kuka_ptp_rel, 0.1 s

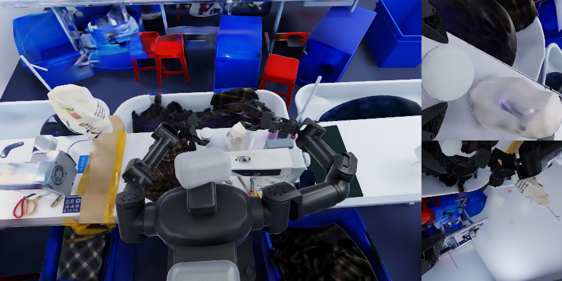R joints -58 -70 73 -85 -25 -41 20, 544 -199 337, 51 85 -14, 60 -24 77, 92. L joints -48 16 -48 -58 12 23 -48, 584 -29 63, 22 -74 -64, -96 -29 1, 91. Camera -188 -27 1308, 51 -1 -86, -5 -100 -2

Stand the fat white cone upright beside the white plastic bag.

R: GRIP(91.9)
L: PTP_REL {A1 -0.12, A2 -0.10, A3 -0.02, A4 0.35, A5 0.00, A6 -0.17, A7 -0.04}
L: GRIP(83.6)
